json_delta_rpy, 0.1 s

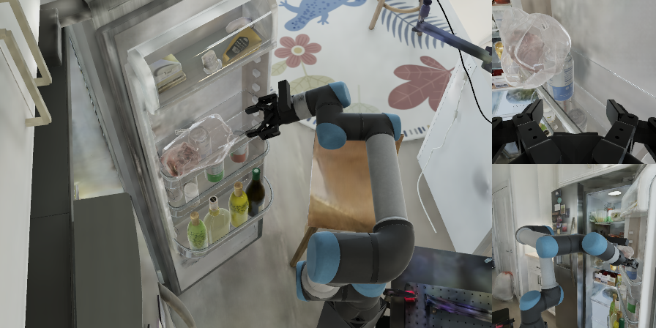R 518 16 1204, 58 68 -45, 76 -65 0, 76. Camera -283 703 2588, 42 -35 -84, -65 -76 0

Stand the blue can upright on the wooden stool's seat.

{"arm": {"position": {"x": 3.7, "y": 7.7, "z": 0.9}, "rotation": {"roll": -0.9, "pitch": 0.8, "yaw": 0.8}, "grip": 0.90}}
